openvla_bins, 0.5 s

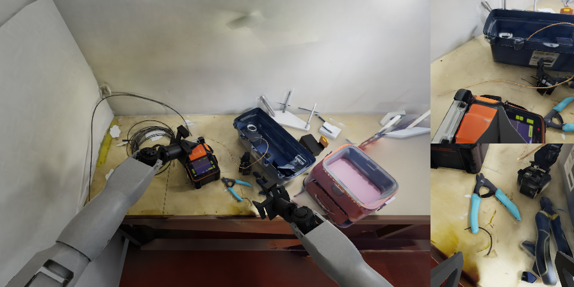R 192 211 849, -41 -15 90, 82 -49 29, 89. L -80 7 861, 70 -22 68, 64 60 -47, 0. Base. Head 0 54. Camera 913, -1 -59 -81

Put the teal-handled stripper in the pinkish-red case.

101 118 138 106 109 89 253 127 126 127 131 131 131 0 128 128 128 128 128
